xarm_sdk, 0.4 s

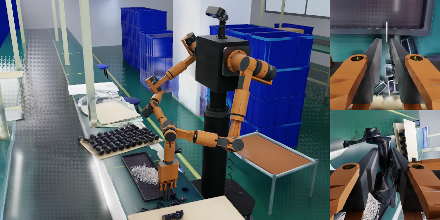R 350 214 121, -8 88 -48, 22 48 85, 16. L 492 455 21, 0 -14 -99, -100 -4 1, 11. Camera 940 1679 915, -32 -88 -34, -94 34 0
right.set_servo_cartesian([350.4, 213.7, 120.6, 119.5, -13.4, 177.4])
right.set_gripper_position(192)
left.set_servo_cartesian([492.2, 454.7, 21.0, 179.5, -8.2, -87.7])
left.set_gripper_position(125)

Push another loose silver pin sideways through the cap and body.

right.set_servo_cartesian([350.6, 212.0, 118.2, 119.6, -13.2, 177.5])
right.set_gripper_position(0)
left.set_gripper_position(0)
